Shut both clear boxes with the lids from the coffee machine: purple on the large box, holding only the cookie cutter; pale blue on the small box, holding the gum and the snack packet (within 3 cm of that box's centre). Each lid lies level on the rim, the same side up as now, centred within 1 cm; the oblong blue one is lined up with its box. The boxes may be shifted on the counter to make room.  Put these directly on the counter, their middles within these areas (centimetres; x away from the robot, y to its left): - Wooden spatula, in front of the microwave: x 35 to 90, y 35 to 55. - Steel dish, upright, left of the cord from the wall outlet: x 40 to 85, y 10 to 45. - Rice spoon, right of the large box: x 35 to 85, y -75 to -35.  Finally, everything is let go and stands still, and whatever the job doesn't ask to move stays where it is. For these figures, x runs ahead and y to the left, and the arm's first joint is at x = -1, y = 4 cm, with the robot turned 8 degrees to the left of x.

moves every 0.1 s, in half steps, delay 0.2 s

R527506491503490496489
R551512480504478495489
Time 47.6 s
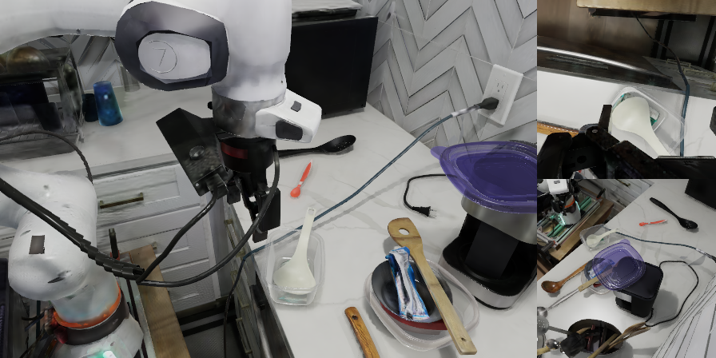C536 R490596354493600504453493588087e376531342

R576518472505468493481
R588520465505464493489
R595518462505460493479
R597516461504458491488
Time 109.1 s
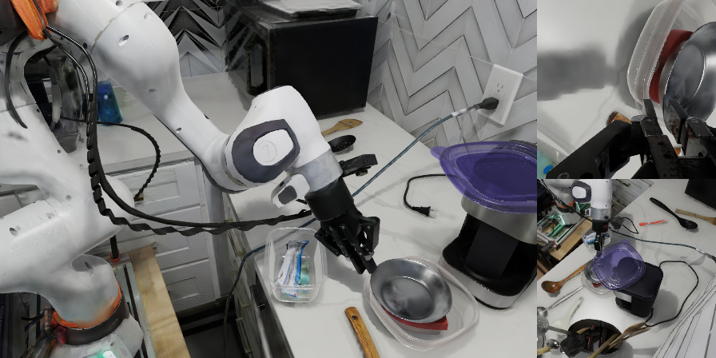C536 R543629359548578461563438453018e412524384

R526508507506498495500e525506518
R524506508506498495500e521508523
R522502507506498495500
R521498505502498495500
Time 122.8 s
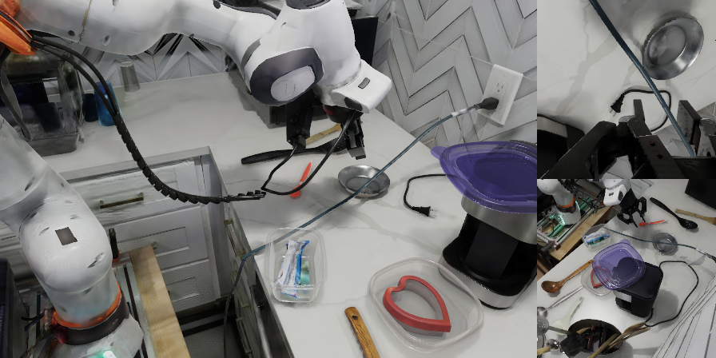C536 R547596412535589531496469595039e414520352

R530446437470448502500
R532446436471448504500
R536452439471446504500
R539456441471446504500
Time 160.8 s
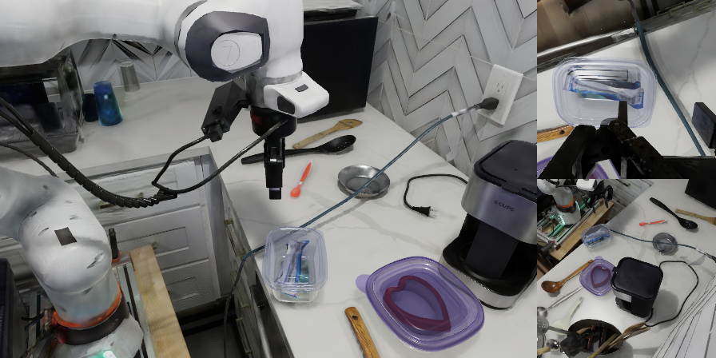C536 R502602385501600503504497600061e392527334

R496488500493506504500
R496488500493506504500
R497488499495506503500
R500490500495504503500
R503494501
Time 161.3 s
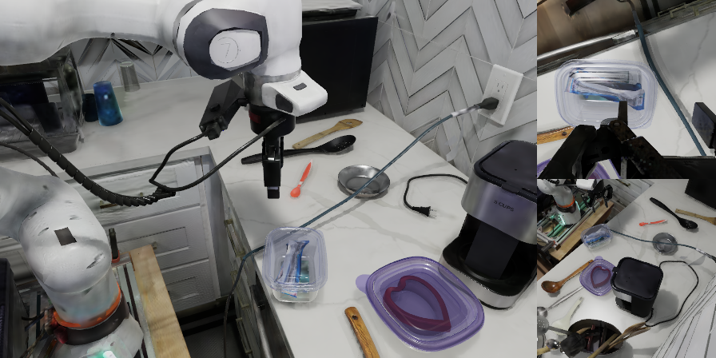C536 R501601385501600501505499600061e392527334

R504498500
R504502500
R504504500
R503504501
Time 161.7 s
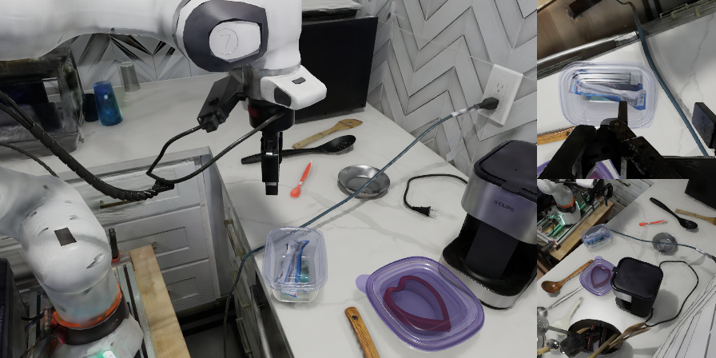C536 R501600385500600500506500600061e392527335

hold
hold
hold
hold
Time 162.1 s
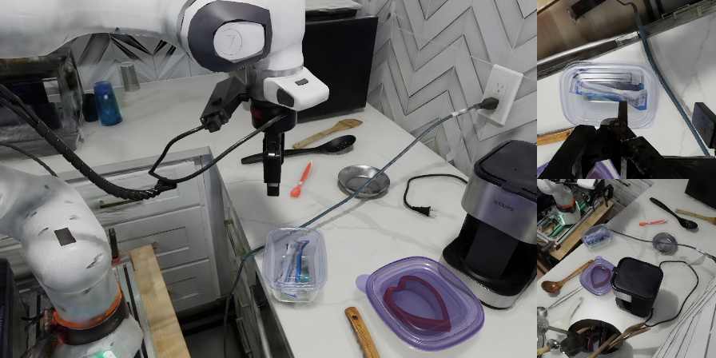C536 R502600385499600499506501600061e393526336

hold
hold
hold
hold
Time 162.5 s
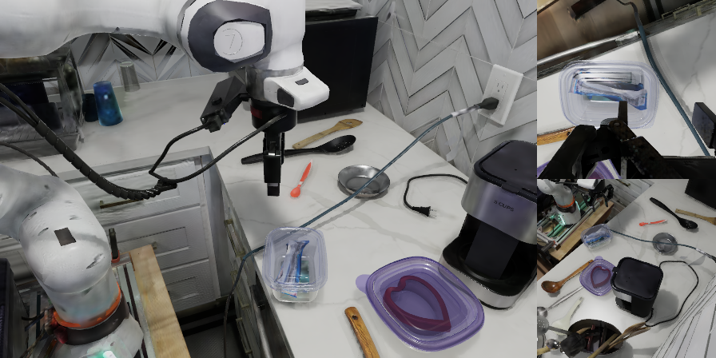C536 R502600385499600499506501600061e393526336

hold
hold
hold
hold
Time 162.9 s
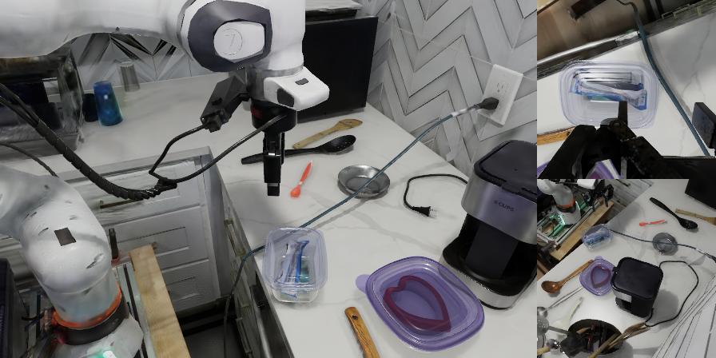C536 R502600385499600499506501600061e393526336

hold
hold
hold
hold
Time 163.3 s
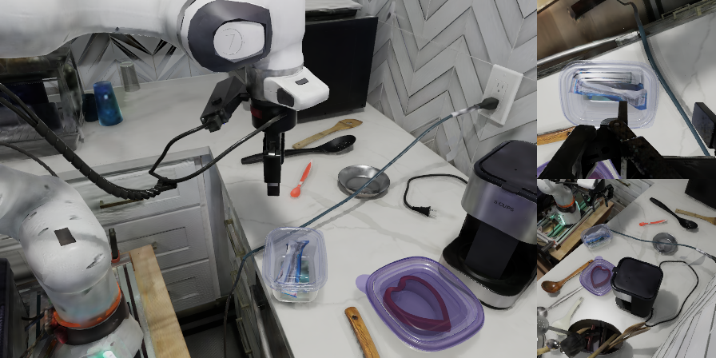C536 R502600385499600499506501600061e393526336

done
